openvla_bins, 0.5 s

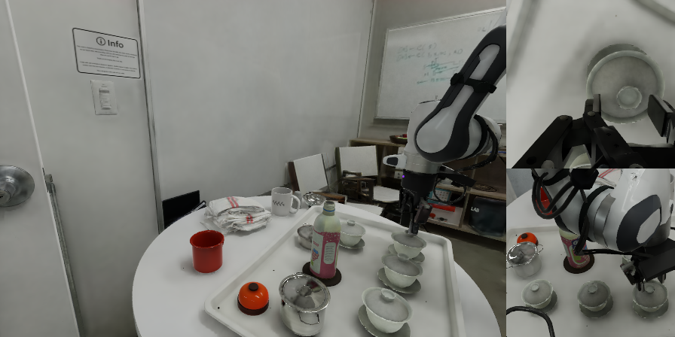R 442 165 697, -1 97 26, -15 26 -95, 46. Camera 435, 2 -97 -26

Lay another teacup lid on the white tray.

128 128 128 128 128 128 138
